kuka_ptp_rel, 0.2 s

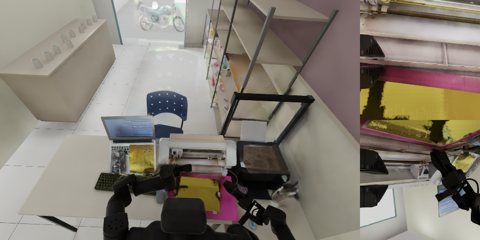R joints 41 -56 -18 -96 48 -47 -28, 369 -297 231, 72 69 -1, 10 -9 99, 19. L joints -54 24 -75 -108 -19 79 -50, 496 9 117, 44 -15 -89, -90 -10 -42, 14. Camera -83 18 1293, 69 0 -73, 3 -100 3

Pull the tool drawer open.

R: PTP_REL {A1 4.43, A2 6.06, A3 -2.46, A4 -4.04, A5 -12.80, A6 5.41, A7 5.86}
R: GRIP(18.9)
L: PTP_REL {A1 0.31, A2 -0.30, A3 0.61, A4 -0.25, A5 -4.40, A6 0.20, A7 -4.43}
L: GRIP(13.7)
